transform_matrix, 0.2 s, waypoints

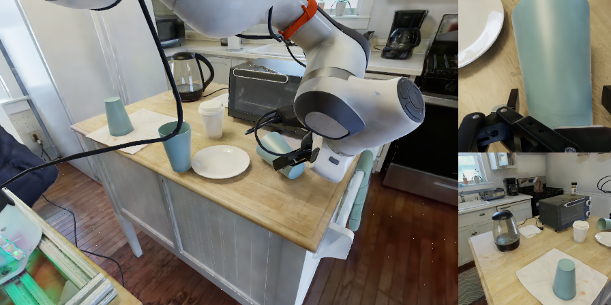R 539 -404 31, 34 58 -74, 86 -51 0, 88. Camera 11 -564 405, 70 47 -53, 54 -84 -3
matrix: 0.381 0.858 0.344 0.539 0.632 -0.513 0.581 -0.404 0.675 -0.004 -0.738 0.031; gripper: 0.088

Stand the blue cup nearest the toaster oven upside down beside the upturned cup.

matrix: 0.356 0.870 0.341 0.550 0.626 -0.493 0.604 -0.398 0.694 -0.001 -0.720 0.034
